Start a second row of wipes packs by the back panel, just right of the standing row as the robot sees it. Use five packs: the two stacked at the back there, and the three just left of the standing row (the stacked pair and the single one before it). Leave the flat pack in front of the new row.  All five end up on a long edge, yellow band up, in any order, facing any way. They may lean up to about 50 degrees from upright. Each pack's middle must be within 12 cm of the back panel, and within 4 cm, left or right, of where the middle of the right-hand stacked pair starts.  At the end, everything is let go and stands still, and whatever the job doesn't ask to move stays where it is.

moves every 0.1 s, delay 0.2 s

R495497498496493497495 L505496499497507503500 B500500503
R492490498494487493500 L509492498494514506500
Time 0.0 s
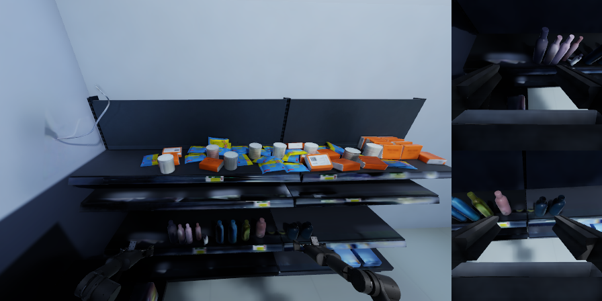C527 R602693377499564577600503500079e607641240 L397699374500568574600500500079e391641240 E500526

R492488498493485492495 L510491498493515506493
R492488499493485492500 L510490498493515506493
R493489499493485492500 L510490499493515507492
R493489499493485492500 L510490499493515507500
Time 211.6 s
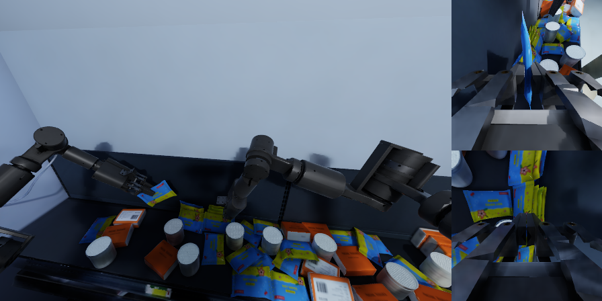C526 R498628364480588543511459590000e585562320 L423613377572567515515506401008e351583301 E500526

R492507501500500499500 L504495495495499495500
R493508501 L505495495495499495500
R492510501500500499506 L507494494493498493500
R491511501 L507493494492498492500
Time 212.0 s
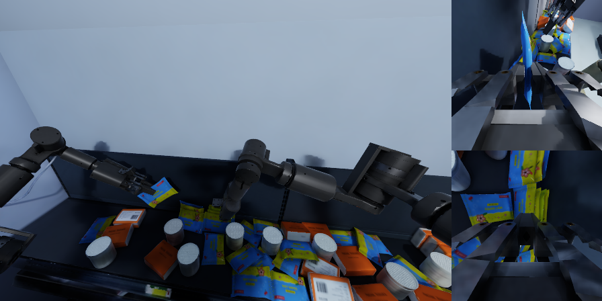C526 R494632364482588543511458590000e579564319 L426609375579560511518494402008e351584301 E500526

R494508500500500499500 L504496496494499495500
R495509500 L505496496495499495500
R494512501500501499500 L507494494493498493500
R493513501 L507494493492498492500
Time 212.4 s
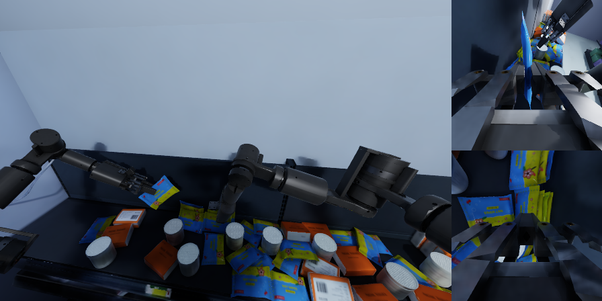C526 R492635365483589543511458590000e576565318 L428607373584554508519484403008e352585301 E500526

R495509500 L505496495495499494500
R496509500500500499500e493510497 L506497495495499494500
R496512501e492512497 L507496494493498493500
R495514501 L508495494492498493500
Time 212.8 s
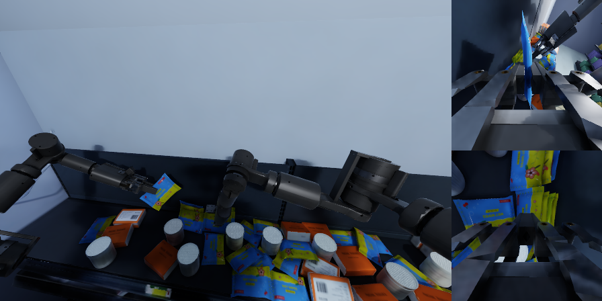C526 R489640365484589543511458590000e573567317 L430605370589546505519473405008e352588300 E500526

R497510501 L506496496494498495500
R498510500 L506497496495498494500
R498513501 L508496494493498492500
R497514501 L508496494492498492500
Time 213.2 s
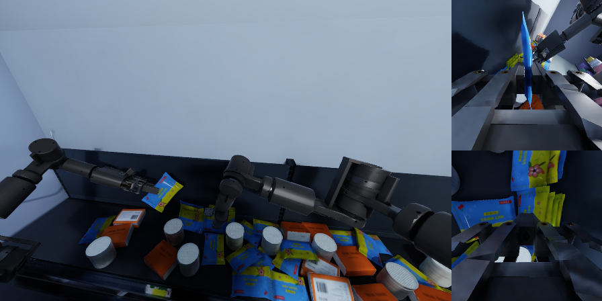C526 R488644366485589543511458590000e570571316 L433603368593538504519462409008e352591299 E500526

R498510500 L506497496495499495500
R499510500 L506498496495499495500
R499513501 L508497495493498493500
R499514501e497514497 L509497494492498492500
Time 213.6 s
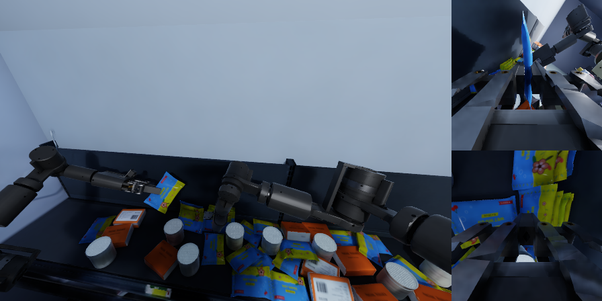C526 R487649366485589543511458590000e570574315 L436601366596529503517452414008e353596296 E500526

R499510501e498512497 L507498496495499494500
R500507500 L508498496494499494500
R500506500 L511496494491498492500
R500505500 L510497494492498492500
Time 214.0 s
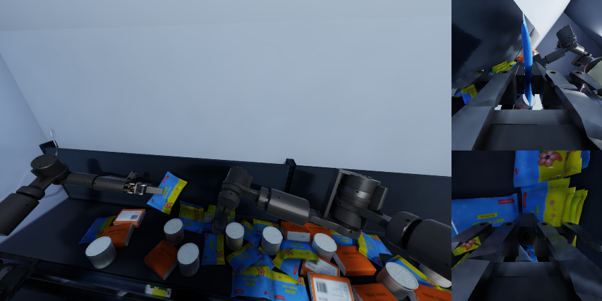C526 R487654367485589543511458590000e569578314 L440600364598519503514442419008e353601294 E500526

R500505500 L510498495492498491500
R500506500 L511497495491498491500
R500505500 L510498495492498492500e500514488
R500504501 L510498495493498492500
